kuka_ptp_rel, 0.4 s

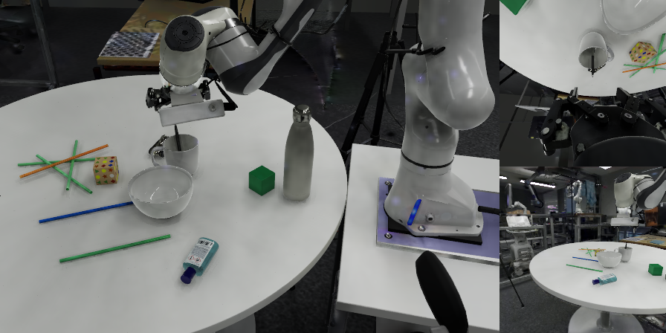R joints 20 8 -13 -128 -57 137 111, 592 -31 210, 31 -57 -76, 87 49 -1, 88. Camera 176 972 775, 19 -80 -57, -97 -23 0

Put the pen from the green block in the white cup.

END
